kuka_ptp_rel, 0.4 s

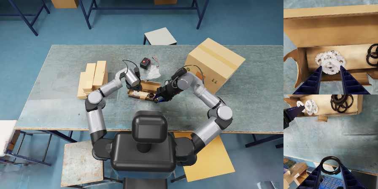R joints -86 -74 52 -101 -123 76 -24, 361 -86 169, 3 56 -83, -27 -80 -54, 37. L joints -100 44 -73 -73 90 81 49, 498 71 68, 24 -8 -97, -23 -97 3, 36. Camera -123 -6 1112, 49 2 -87, 2 -100 -2

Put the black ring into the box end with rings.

R: PTP_REL {A1 -8.05, A2 4.10, A3 4.19, A4 1.33, A5 8.01, A6 7.05, A7 4.64}
R: GRIP(25.9)
L: PTP_REL {A1 -0.25, A2 -7.83, A3 -1.79, A4 6.13, A5 -5.73, A6 4.74, A7 -2.46}
L: GRIP(31.9)
